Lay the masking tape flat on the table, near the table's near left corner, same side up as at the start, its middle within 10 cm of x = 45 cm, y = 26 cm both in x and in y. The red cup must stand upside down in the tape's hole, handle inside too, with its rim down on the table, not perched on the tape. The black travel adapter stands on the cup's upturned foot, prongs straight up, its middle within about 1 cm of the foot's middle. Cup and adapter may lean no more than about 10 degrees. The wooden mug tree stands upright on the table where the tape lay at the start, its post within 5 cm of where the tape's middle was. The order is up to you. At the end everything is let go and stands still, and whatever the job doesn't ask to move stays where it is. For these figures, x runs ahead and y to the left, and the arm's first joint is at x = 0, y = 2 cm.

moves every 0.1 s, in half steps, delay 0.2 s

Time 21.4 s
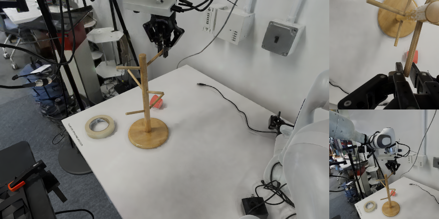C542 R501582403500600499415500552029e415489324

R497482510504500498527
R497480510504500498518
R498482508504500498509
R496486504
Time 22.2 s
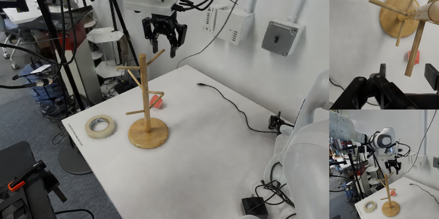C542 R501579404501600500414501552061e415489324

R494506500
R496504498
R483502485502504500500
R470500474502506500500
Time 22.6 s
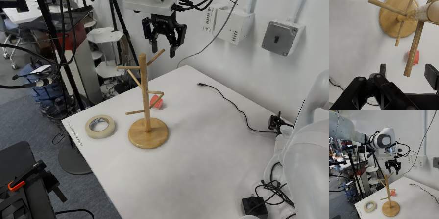C542 R501580404500600499414501552061e414489324

R451498457502510500500
R437496446502512500500
R430494442502512500500
R428494439502512500500
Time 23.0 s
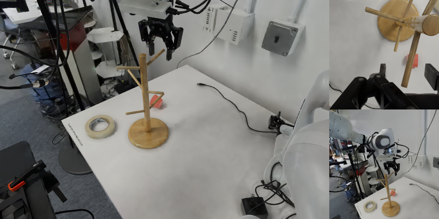C542 R496581400500600499416500554061e411485320

R437494450502510498500
R448496459502508498500
R467496476500506498500
R485496487
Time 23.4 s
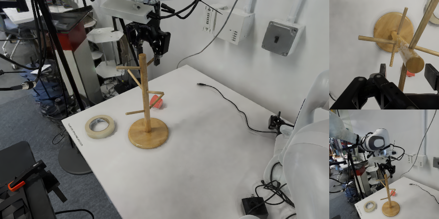C542 R486580391499600500419499559061e404480314

R496498498
R504498502
R506498504500502496460
R508496504500502496460
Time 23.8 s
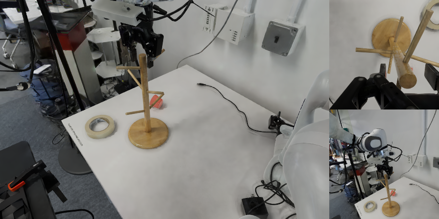C542 R484580390499600500420499559061e402478312

R506496502500500496460
R506496500500500498460
R506498498500500498462
R504498496498500498472
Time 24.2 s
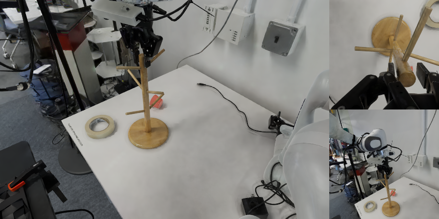C542 R485580391500600500420499560026e402478312

R504500498498500498477
R504500498498500498477
R504500496500500500477
R504500496
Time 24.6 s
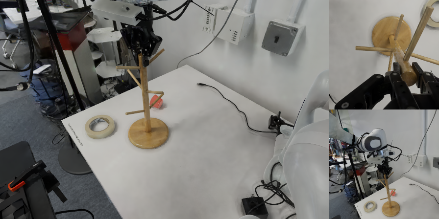C542 R485580391500600500420500560024e402478312

R504500496
hold
hold
hold
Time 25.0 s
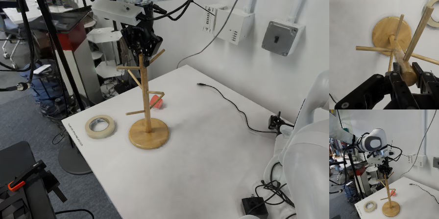C542 R485580390500600500420500560024e402478311

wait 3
R502480502
R502460500
R527452490500496500490
R547444479
R591454458498490502490
R624468442498488502490
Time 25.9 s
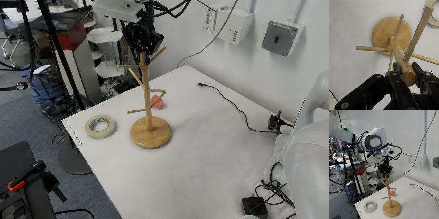C542 R488577390501600501420501560024e402478311

R650482435498484504490
R662494438498484506490
R653498449498484506490
R643498463500486508490
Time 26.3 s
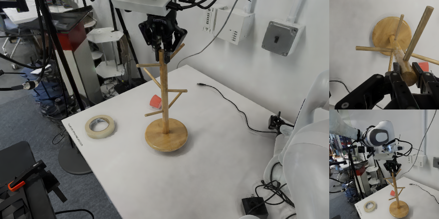C542 R506572377503600500416503555024e408480311

R620498479501488508490
R605498489503490508490
R582504497505492508490
R568510500505494508490
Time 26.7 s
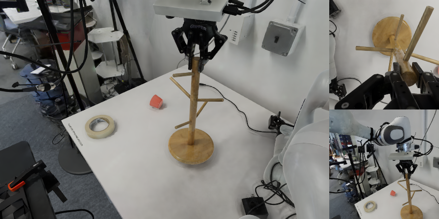C542 R526572368503600498413504550024e418486314

R544518509505494508490
R527522514503496508490
R513526519504496506490
R503526520506498506490
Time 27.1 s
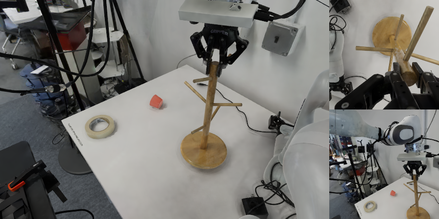C542 R534575365503600498412504548024e425491315

R501524518506498506490
R501524520506498504490
R503518520508498504490
R503512520508498504490
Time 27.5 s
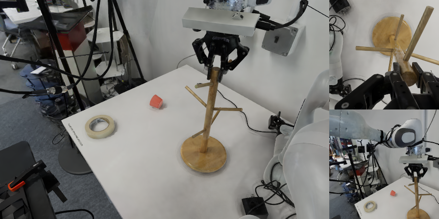C542 R535578365502600497412503548024e426493316

R501506520508500504490
R501502518508500502490
R501502518508500502490
R501502518508500502490
